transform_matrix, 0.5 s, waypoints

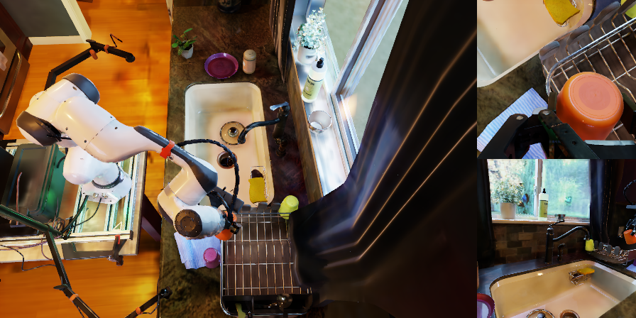R 510 -252 235, 28 28 -92, 84 -54 9, 63. Camera 522 -549 1284, 3 45 -89, 100 -3 2
matrix: 0.468 0.840 0.275 0.510 0.798 -0.535 0.277 -0.252 0.380 0.090 -0.921 0.235; gripper: 0.063

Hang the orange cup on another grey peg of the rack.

matrix: 0.501 0.520 0.692 0.627 0.398 -0.848 0.350 -0.156 0.769 0.100 -0.632 0.236; gripper: 0.023
